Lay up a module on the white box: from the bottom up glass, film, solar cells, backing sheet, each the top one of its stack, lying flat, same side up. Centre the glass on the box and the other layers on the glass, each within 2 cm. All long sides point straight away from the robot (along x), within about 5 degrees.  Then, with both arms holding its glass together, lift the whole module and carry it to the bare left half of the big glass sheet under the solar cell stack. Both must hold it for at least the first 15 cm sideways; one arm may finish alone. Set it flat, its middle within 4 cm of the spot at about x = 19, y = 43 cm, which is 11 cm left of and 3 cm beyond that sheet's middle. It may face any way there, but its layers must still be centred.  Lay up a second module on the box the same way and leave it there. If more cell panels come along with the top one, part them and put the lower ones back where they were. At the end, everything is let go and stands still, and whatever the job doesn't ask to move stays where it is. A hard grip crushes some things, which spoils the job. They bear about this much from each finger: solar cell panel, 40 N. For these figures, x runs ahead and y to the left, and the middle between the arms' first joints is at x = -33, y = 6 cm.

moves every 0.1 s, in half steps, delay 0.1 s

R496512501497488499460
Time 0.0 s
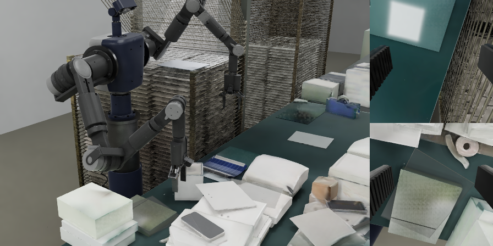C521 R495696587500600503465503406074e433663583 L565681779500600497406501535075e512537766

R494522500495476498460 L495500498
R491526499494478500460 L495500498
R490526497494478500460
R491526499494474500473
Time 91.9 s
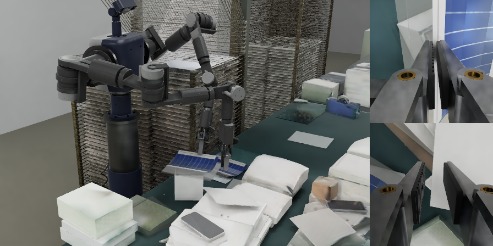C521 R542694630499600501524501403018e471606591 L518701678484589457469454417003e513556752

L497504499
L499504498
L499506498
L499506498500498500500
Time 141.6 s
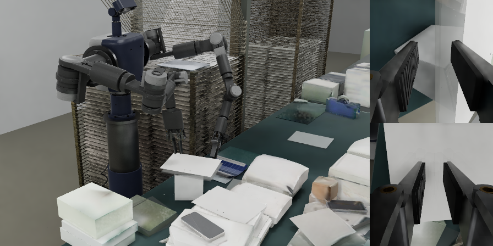C521 R493696670516599496594484469018e471612592 L533708682473566430478425438031e544585785

R528500500498496490500
R527500498498496490500
R523500500499498492500
R523502500499498492500e505474502
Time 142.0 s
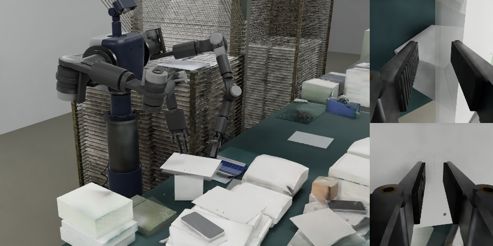C521 R499696670523597495593476471018e471611593 L533708682473566430477425438031e544585785

R525502499498496490500e506472504
R530500495496496489500
R529500498497496491500
R527500498498496490500
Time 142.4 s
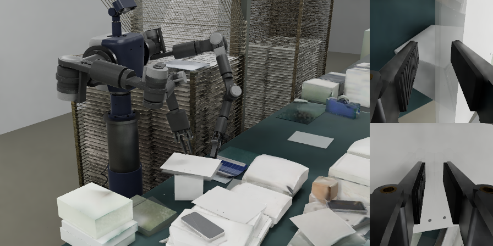C521 R504696670530595495592470473018e472608593 L533708682473566430477425438031e544585785

R527502498498496488500
R519502499499498492500
R519502499500498494500
R525502497498496490500e503476501
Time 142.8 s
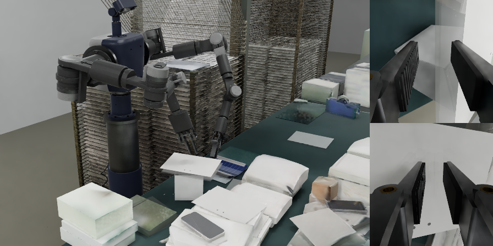C521 R511696670537593494589462476018e472607594 L533708682473566430477425438031e544585785

R526502497498496488500e503474503
R530500495498496488500
R528502496498496490500
R526504497498496490500
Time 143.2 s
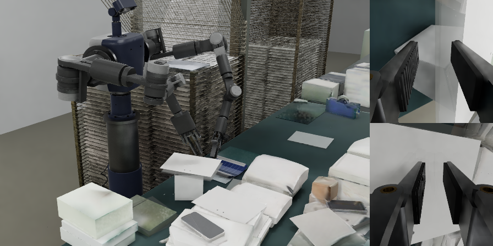C521 R517696670545589494586455478018e473605594 L533708682473566430477425438031e544585785

R526504497498496488500
R526504495498494488500
R526504495498494490500e502484499
R526504495498496490500e503482501
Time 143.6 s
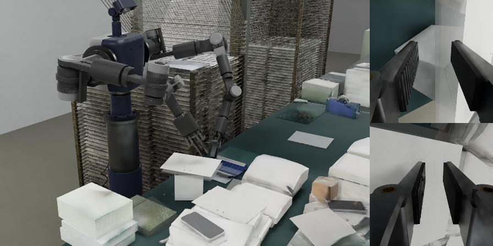C521 R523697669553585495583447482018e473605594 L533708682473566430477425438031e544585785

R530502493497496486500
R519502495498496490500
R517504494499494492500
R525504493498494488500
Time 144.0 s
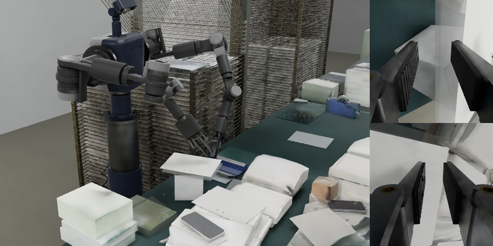C521 R529696669561579496578439485018e473604594 L533708682473566430477425438031e544585785

R525506493500494487500e499490498
R523506492500494487500e499490496
R524502489498494488500
R520504490498492488500
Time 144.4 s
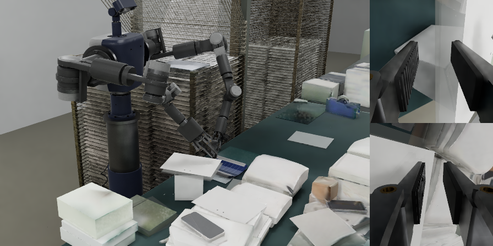C521 R534697668568573498572432489018e472604593 L533708682473566430477425438031e544585785

R522506485499492485500
R522508483499492485500
R518508485500492487500
R516506481499488485500e490496478
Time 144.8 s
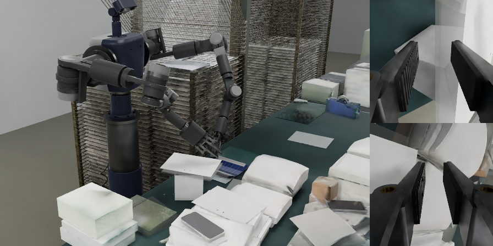C521 R539697666576565501565425493018e471606590 L533708682473566430477425438031e544585785

R514506475500486483500e485496471
R515506471499486481500
R507508478498492490500
R495508476500492494500
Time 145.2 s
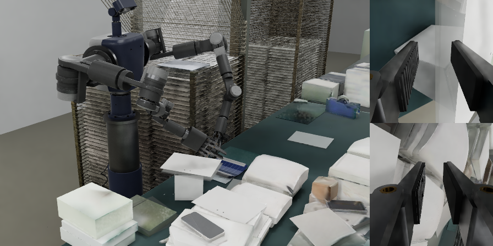C521 R544697662584554509554416499018e467607584 L533708682473566430477425438031e544585785

R497502474502488489500
R497504463501486485500
R496508472501490491500e479498472
R490508472500492496500e482492475
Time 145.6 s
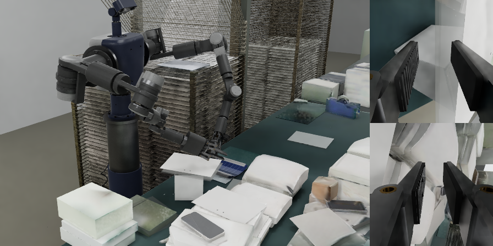C521 R544696659587545517546411501018e462609577 L533708682473566430477425438031e544585785

R487500475499490492500
R483502466499490492500
R480506469500488494500
R484506470500490494500
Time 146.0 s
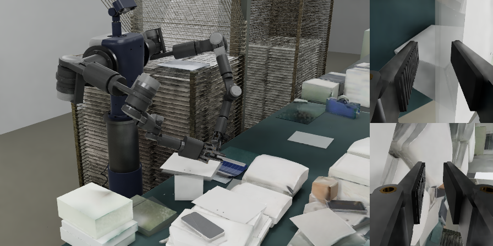C521 R542695654589540523540408504018e457609571 L533708682473566430477425438031e544585785

R483506470500492496500
R477506472501490497500
R477504472499490498500e473486474
R478506470499492496500e474486476
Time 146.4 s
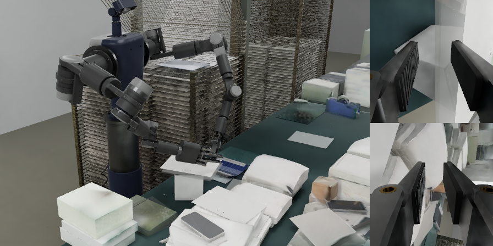C521 R539695650589534531534406506018e450610564 L533708682473566430477425438031e544585785

R478504474499490496500
R475506473499490498500
R483504477499494498500
R481508477497494499500
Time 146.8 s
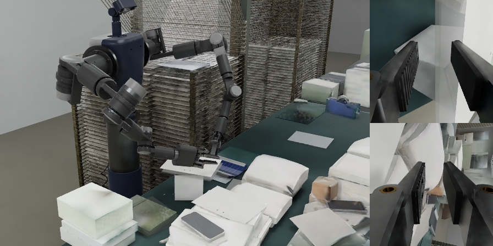C521 R535694645587530538530405508018e443609558 L533708682473566430477425438031e544585785

R475508479497490499500
R474510476498490501500
R474508476498490501500
R474508476499490498500
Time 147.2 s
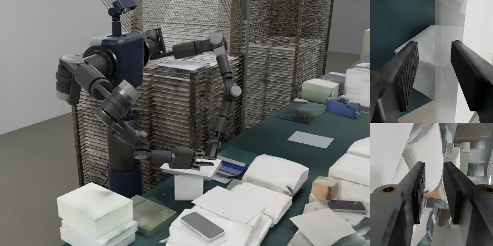C521 R530694643585529544527404510018e437608554 L533708682473566430477425438031e544585785

R474508476499492498500e480488486
R476512477498492501500e490482491
R477512483496490501500
R474512482496490501500
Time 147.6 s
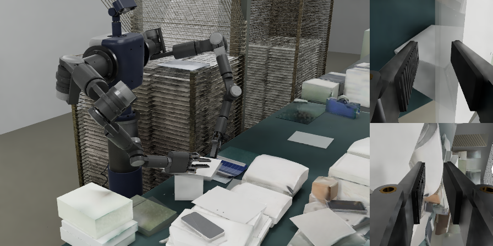C521 R525695640582527550524404512018e433607551 L533708682473566430477425438031e544585785

R472514481496488501500
R472514481496488501500
R473514480498488501500
R473514480498488501500
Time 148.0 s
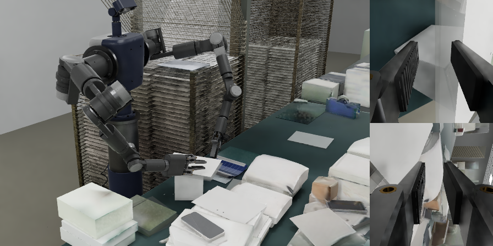C521 R520696638577527557522404514018e429606549 L533708682473566430477425438031e544585785

R472518481496488501500
R473520484496488501500
R474520486496488501500
R474522486494488502500e517486506
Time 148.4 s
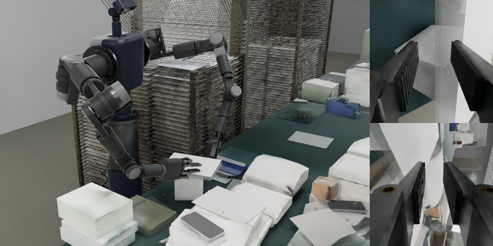C521 R514698635572526564520404517018e429604548 L533708682473566430477425438031e544585785

R475522486494488502500e520486508
R481516490496490501500
R482520492496490501500
R480524492497488503500
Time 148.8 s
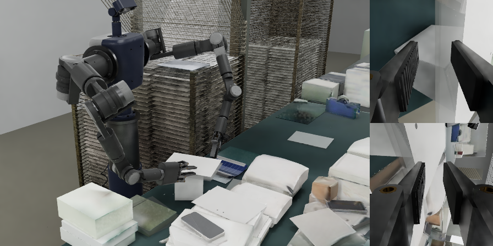C521 R509701634567527569518404520018e431603549 L533708682473566430477425438031e544585785

R480524492497488503500
R482522492496488501500
R482522492496490501500
R485522493496492501500
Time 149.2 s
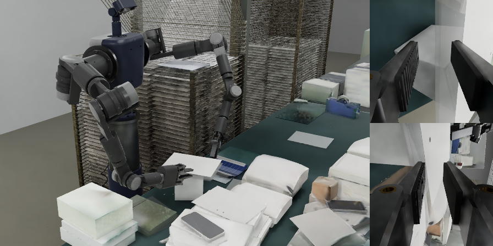C521 R505703634560528575517404522018e434603551 L533708682473566430477425438031e544585785

R489518493497494503500
R491516493497494503500
R492514495496494501500
R492516495496494501500
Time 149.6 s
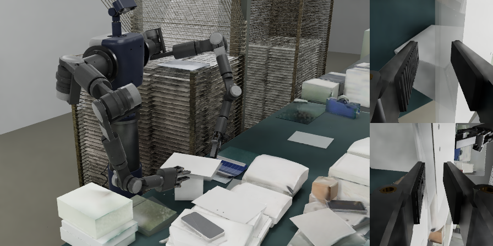C521 R503706634556528578516404524018e436604552 L533708682473566430477425438031e544585785

R493516494
R495514493498496501500
R493512494498496501500
R495514493496496501500
